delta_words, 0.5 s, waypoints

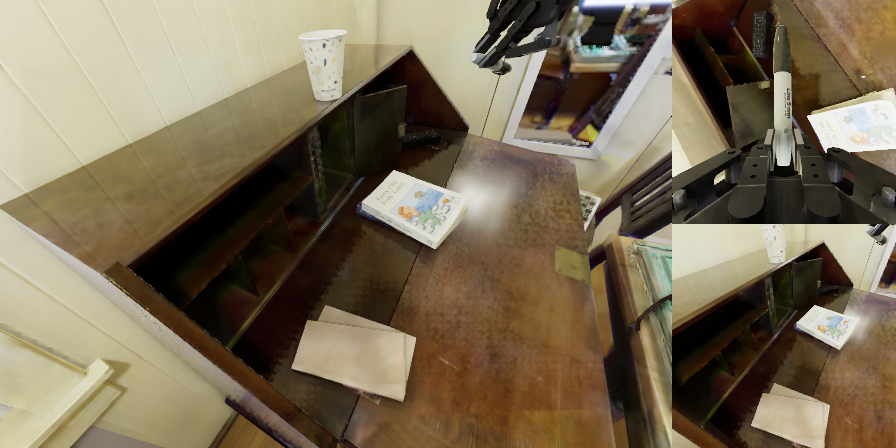R 232 111 493, -27 79 55, 27 61 -74, 15. Camera 444, -5 69 73, 100 7 0

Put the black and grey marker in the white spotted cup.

R left 145 up 113 away 30 tipnear 8 cw 30 tipleft 27 close 15
